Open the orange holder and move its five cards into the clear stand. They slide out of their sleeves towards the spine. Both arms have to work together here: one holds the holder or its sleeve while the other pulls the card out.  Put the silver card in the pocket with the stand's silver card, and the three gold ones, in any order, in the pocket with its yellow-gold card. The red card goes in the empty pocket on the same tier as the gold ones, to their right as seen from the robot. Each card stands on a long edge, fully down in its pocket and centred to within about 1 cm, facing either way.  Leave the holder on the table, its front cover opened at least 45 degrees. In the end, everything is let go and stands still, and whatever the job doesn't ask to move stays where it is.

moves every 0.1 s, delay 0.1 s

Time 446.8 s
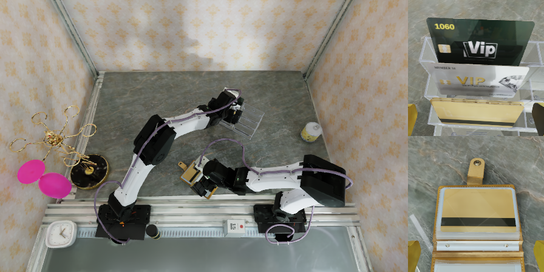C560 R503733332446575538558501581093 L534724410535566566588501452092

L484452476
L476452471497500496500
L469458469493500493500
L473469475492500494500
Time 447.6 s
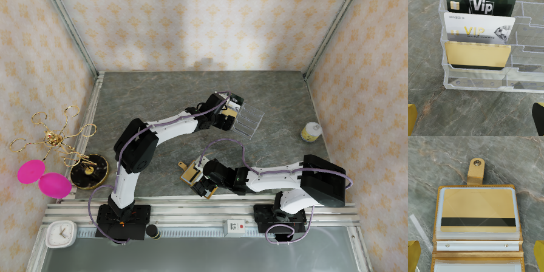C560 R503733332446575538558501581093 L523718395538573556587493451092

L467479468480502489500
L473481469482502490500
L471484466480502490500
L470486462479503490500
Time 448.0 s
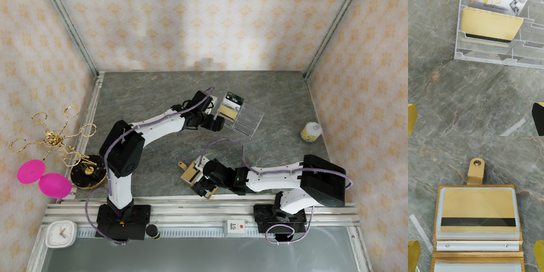C560 R503733332446575538558501581093 L513717388543579543586478455092

L474487465481503491500
L474485462480503490500
L475485458479503489500
L478486462482503491500
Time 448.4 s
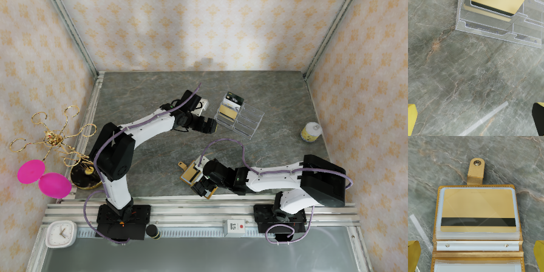C560 R503733332446575538558501581093 L506718381548582531584466458092

L477487459482502491500
L478489456481503490500
L475494450478503489500
L475496450478503489500
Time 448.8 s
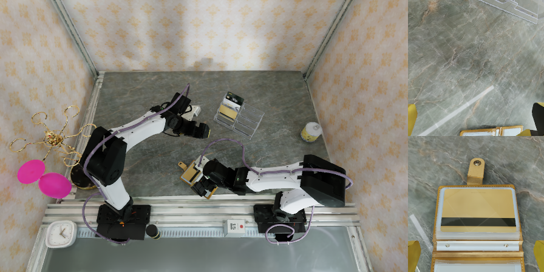C560 R503733332446575538558501581093 L499720371553583517582455464092

L478498450478503489500
L481499449479503489500
L488493461485503490500
L490492464487503490500
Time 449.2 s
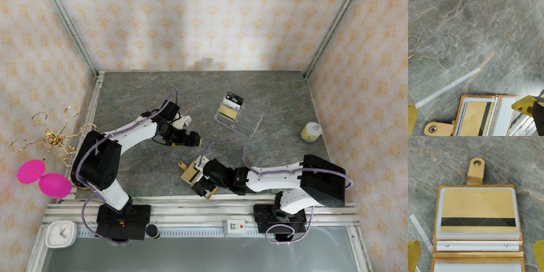C560 R503733332446575538558501581093 L492725360558581502579444474092

L493491468489503490500
L491494468489503491500
L494490476492503492500
L497489479493503492500
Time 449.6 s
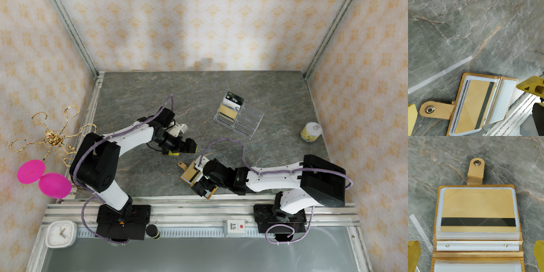C560 R503733332446575538558501581093 L489728352561579493577439480092

L498488481494502492500
L497490480494502493500
L498489483495502493500
L499487486496502492500
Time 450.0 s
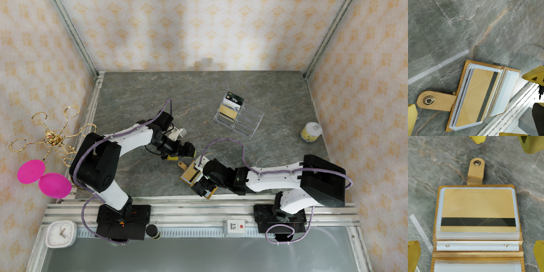C560 R503733332446575538558501581093 L488731348562578488576437483092

L499486487496501492500
L499487486496501492500
L500487488497501493500
L501485490498501493500
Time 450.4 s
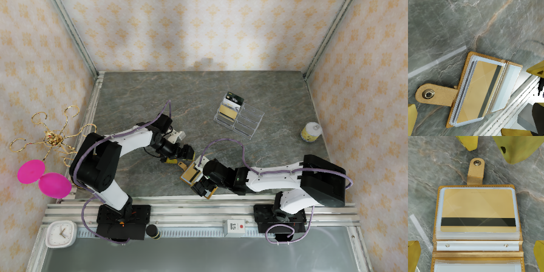C560 R503733332446575538558501581093 L488732345563576485575435485092

L501483493499501493500
L501482494499501493500
L501482494499501493500
L501482494499501493500
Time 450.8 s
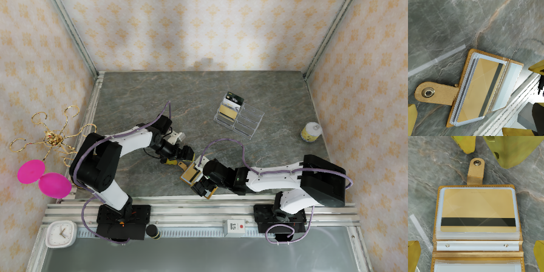C560 R503733332446575538558501581093 L488733345563576485575435486092

L501482494499501494500
L501485494499501495500
L500491494498501497500
L499497494497501499500
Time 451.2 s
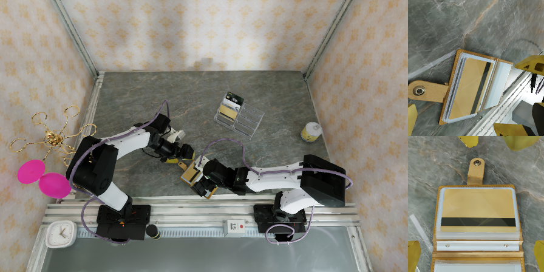C560 R503733332446575538558501581093 L489728345568572486570431484092

L498500495497500500500
L499500497
hold
hold
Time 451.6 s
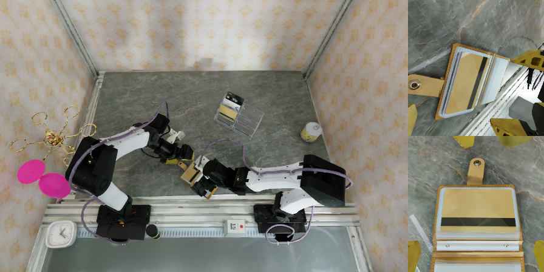C560 R503733332446575538558501581093 L488728344568572484570430485092

hold
hold
L501502500500500500460
L502504500500500500460
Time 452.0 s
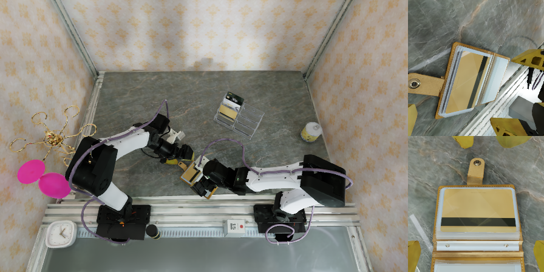C560 R503733332446575538558501581093 L488728344568572484570430485083

L503506499500500499460
L505508498499500498475
L509510497499501497484
L513510498500501495500
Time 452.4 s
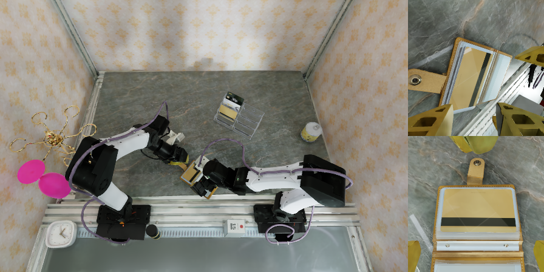C560 R503733332446575538558501581093 L488729342568571483570430486030

L516512498500501494500
R500501501 L517514496499501494500
R499502501 L517514497498501495500
R498503502 L515513499499500496500
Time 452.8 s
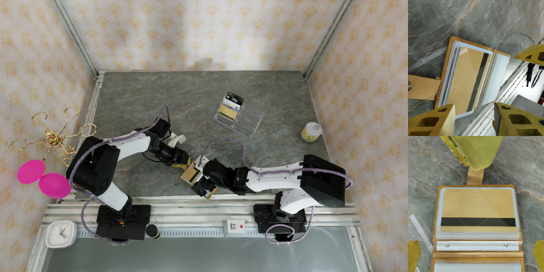C560 R503733332446575538558501581093 L490731341571568482567427485028

R497504503 L512512501499500497500
R495503504 L509511501
R493502505501501502500 L507512502
R490502505501501503500 L506514501
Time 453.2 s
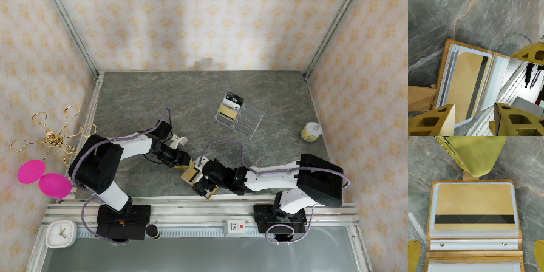C560 R503736332449577538559500581093 L492733340573566483565425486028

R489501506501501504500 L505516500
R488500507502501504500 L505516500
R489497507502501504500 L505513500
R490494505502500504500 L503512500499499501500
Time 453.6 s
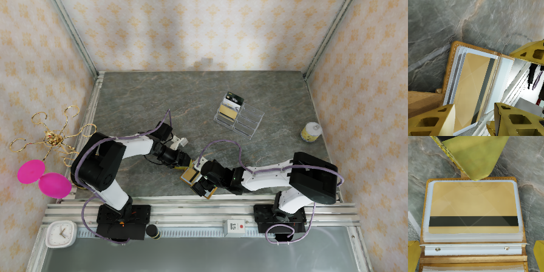C560 R503739333449578538559500580093 L492736340573566482565425486028

R490492505502500505500 L502512499498499503500
R491491505502500505500 L502512498498499503500
R491492504502500504500 L502512498
R492493503501500504500 L502512499
